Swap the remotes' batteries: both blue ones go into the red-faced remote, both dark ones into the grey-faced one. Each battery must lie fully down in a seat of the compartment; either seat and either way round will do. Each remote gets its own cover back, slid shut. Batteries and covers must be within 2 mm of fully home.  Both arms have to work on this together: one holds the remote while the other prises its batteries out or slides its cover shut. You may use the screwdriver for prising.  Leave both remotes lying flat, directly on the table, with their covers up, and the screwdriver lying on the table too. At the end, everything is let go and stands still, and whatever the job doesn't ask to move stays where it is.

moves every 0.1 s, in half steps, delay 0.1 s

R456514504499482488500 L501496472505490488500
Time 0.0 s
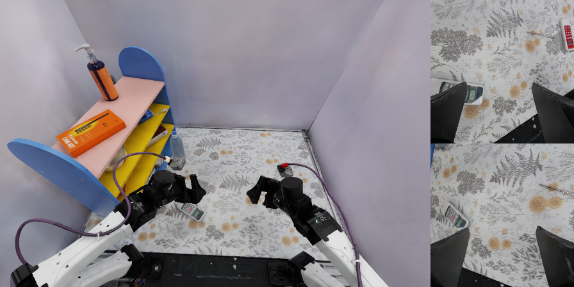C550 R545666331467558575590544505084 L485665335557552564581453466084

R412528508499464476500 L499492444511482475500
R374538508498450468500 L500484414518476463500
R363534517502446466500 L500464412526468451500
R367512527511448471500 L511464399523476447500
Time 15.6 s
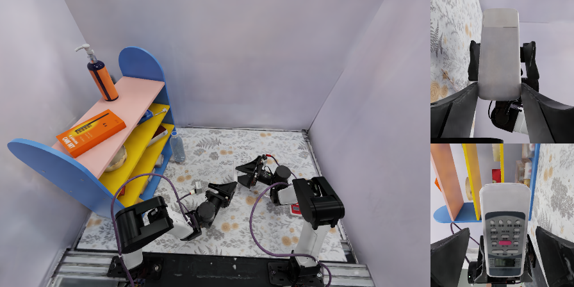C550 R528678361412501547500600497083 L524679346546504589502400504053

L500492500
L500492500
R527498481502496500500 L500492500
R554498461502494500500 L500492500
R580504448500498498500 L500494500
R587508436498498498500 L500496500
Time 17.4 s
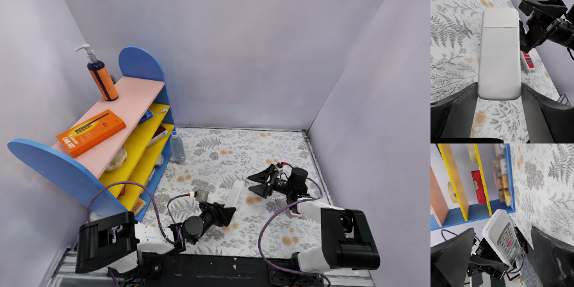C550 R541680349418525551518597482071 L519682323568511573561436453053

R488532469477504473493 L462566428538526586490
R488532467472508467494 L459568430538524586490
R486532461470508461490 L461566440534520576490
R486532459470508459494 L466562454527514565490
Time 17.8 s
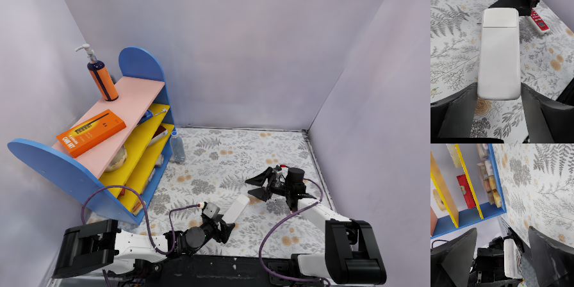C550 R539682345424541550530591471062 L517687309574523563567473431053

R488534459468510458490 L469560473517506551490
R492538456466510458494 L473556487510502540490
R494542450462514454488 L478554499505498530490
R495544446459516448492 L482554501503496526490
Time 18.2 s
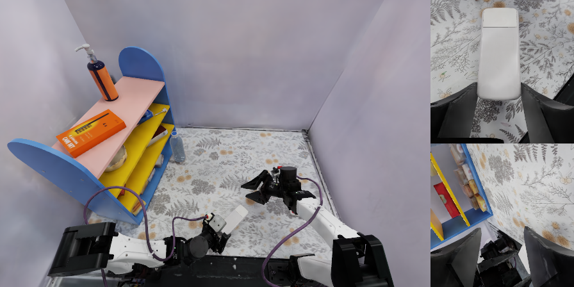C550 R536684341435560546544579459051 L515694306572533561567490426053

R493542440457518444486 L484556501501496526490
R495538440455520442491 L484554501501496524490
R499538438453524440485 L488548501501496518490
R501542438451526438491 L492540500501496514490
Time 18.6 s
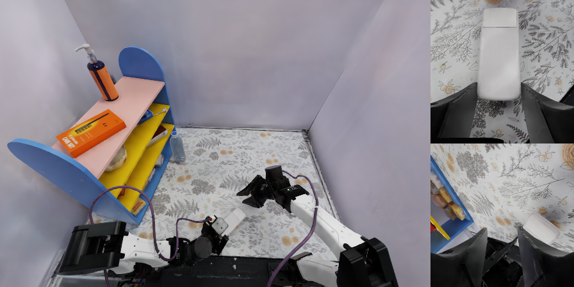C550 R531686334454580537560559446035 L513702306568541560567497426053

R503550436449526436485 L494538500502496510490
R507552436449526434491 L494534500502496506490
R507550448457520446491 L496522500
R508548460466514458500 L494512500
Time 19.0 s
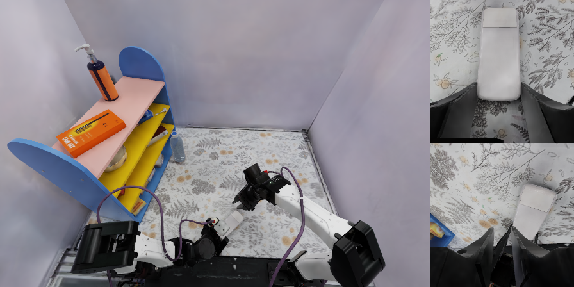C550 R526690327478595521568530433021 L513708306566544560567500426053

R517552469472510467500 L492504498
R519552473477506473500 L490506498
R519552475479504477500 L488508499502496504490
R519550477481504479500 L488510501502496504490
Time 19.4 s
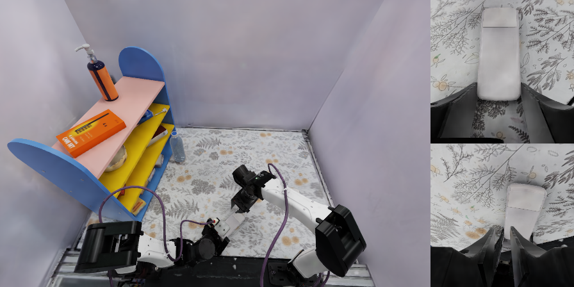C550 R526697325489599511568515429019 L513707306567543560567499426053

R515536479485502485500 L488510501502496504490
R513522483489502487500 L488510501
R511512483494502490500 L490508500
R511510483494502490500 L494504500
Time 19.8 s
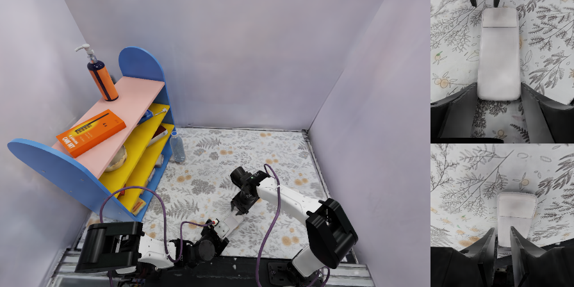C550 R527700325492599507568510428019 L512708306566543562568501427053

R511510483494502490500
R511510483494502490500
R511510485494500492500
R510508490496500494500
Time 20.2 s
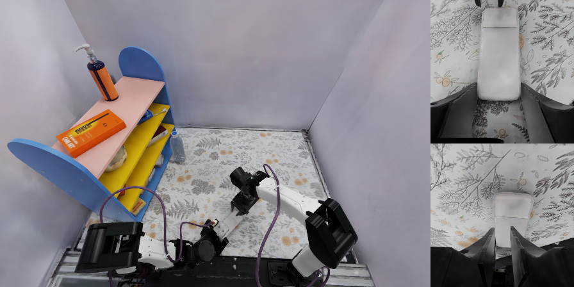C550 R527701324495600506568508427019 L512708306565543562568501427053

R506504494
R504502496
R502502496
hold
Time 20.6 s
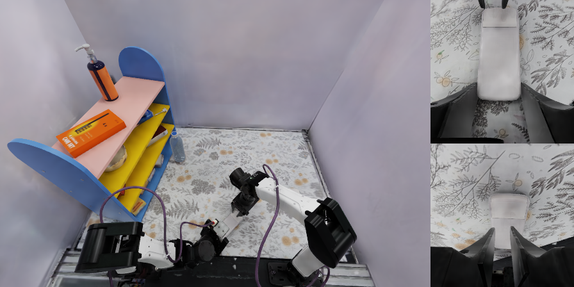C550 R528701323496600505568507427019 L512708306565543562568501427053

R504516494496500496500
R506532490490500492500
R509544488485500489500
R511550485483500487500
R511548485483500489500
R511546485485500489500
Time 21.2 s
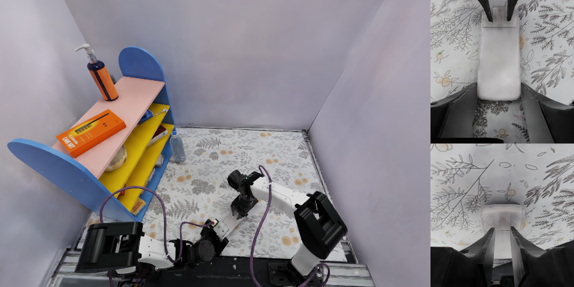C550 R529708322502600497568497427019 L512708306565543562569501427053

R509534488490500492500
R509534488490500492500
R511532485490500492500
R511532485490500492500
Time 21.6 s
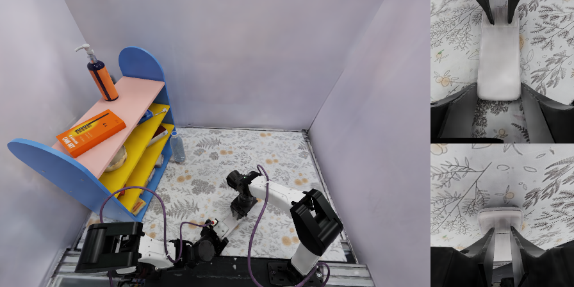C550 R529708322503600496568495427018 L512708306565543562569501427053

R515534489492500492500
R522534493492498494500
R526534499492498494500
R530534501492498494500
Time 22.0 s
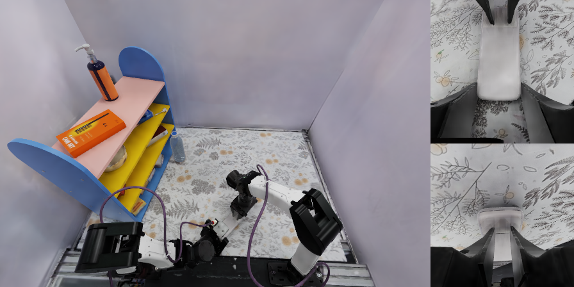C550 R529708322503600495568495427018 L512708306565543562569501427053

R532532504492498494500
R536532508494498492500
R534532506496496490500
R537532510497496488500
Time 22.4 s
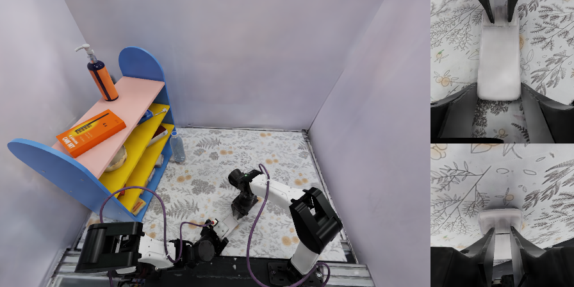C550 R529708322500600492568495427018 L512708306565543562569501427053

R541532514499496486500
R541532514499498486500
R545532518501498486500
R549530522501500484500
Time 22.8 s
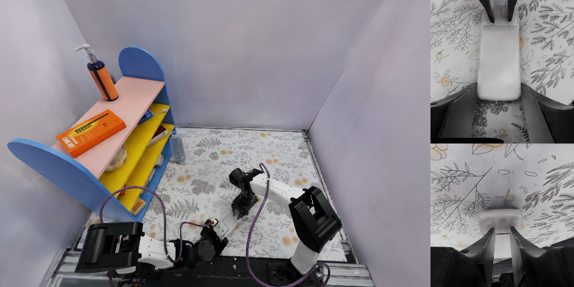C550 R529708322498600491569495428018 L512708306565543562569501427053

R549532522501500484500
R547532520503500484500
R539530512503498484500
R537530510503498484500
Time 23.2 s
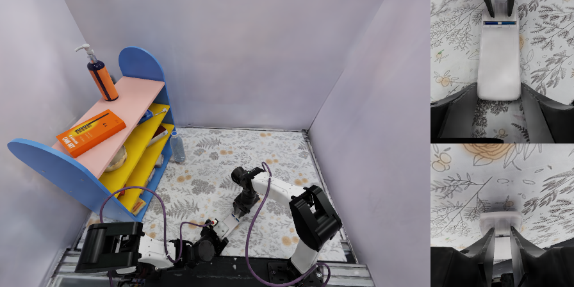C550 R531708324498600491568494427018 L512708306565543562569501427053

R537530510503498484500
R537530510503498484500
R537530510503498484500
R537530510503498484500
R537530510503498484500
R530524509505500486500
R524516509508500490500
R520508507512500491500
R516502505514500493500
R518502505514500493500
R516504507510502496500
R512504505508502496500
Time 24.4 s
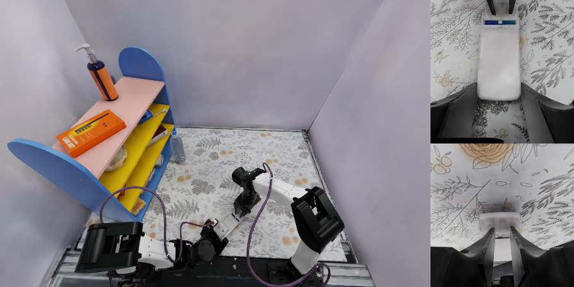C550 R532708324500600494568496427018 L512708306565543562569501427053

R510504506506500498500
R506494506510502500500
R504482506514502501500
R500472506516502505500
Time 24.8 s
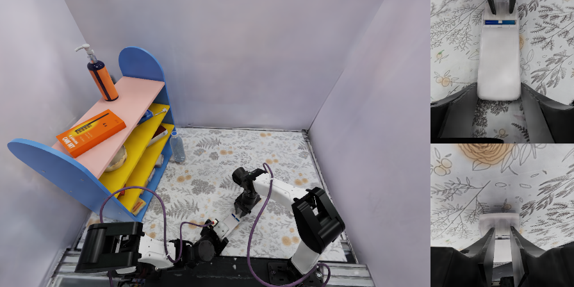C550 R533708324500600496568497426018 L512708306565543562569501427053

R492464506516500507500
R486460507517500511500
R484462505515500511500
R484462505515500511500
